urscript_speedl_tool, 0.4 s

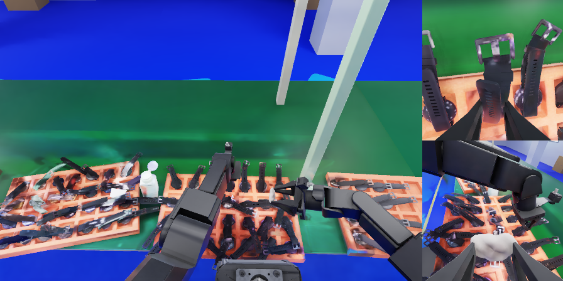R 187 708 454, -91 29 31, 28 -13 95, 40. L 65 852 638, 18 93 33, 98 -13 -16, 24. Camera 917, -1 71 70, 100 1 0

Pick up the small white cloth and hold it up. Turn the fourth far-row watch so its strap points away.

speedl(in_tool([0.000, 0.000, 0.000, 0.00, 0.00, 0.00]), a=5) # right
rq_move(178) # right
speedl(in_tool([0.000, -0.012, -0.004, 0.00, 0.00, 0.00]), a=5) # left
rq_move(234) # left
